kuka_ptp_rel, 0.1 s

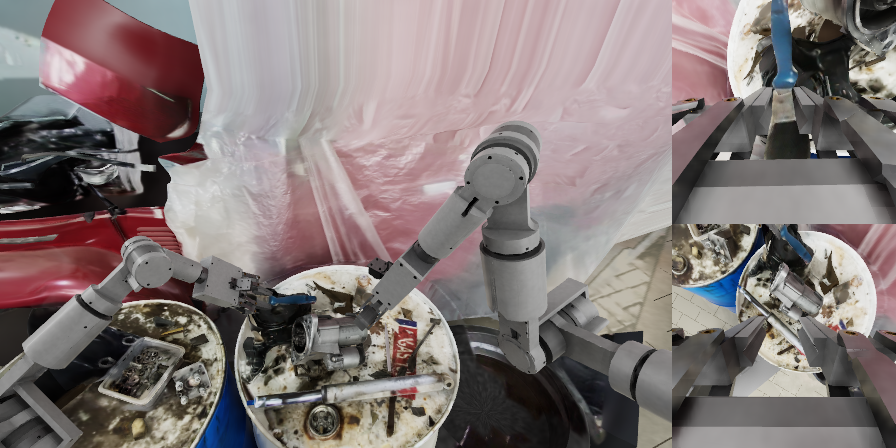R joints 158 -99 -97 -100 28 138 7, 482 -53 317, 24 30 -92, 77 -64 -1, 37. L joints 53 80 -71 -88 -37 77 52, 677 200 130, 35 -51 -79, -91 -1 -40, 21. Torso joints 59. Base. Camera 102 2 786, 82 1 -58, 1 -100 -1

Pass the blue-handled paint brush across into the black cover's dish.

R: GRIP(39.2)
L: PTP_REL {A1 0.35, A2 0.14, A3 0.00, A4 0.39, A5 0.16, A6 -0.62, A7 0.32}
L: GRIP(0.3)
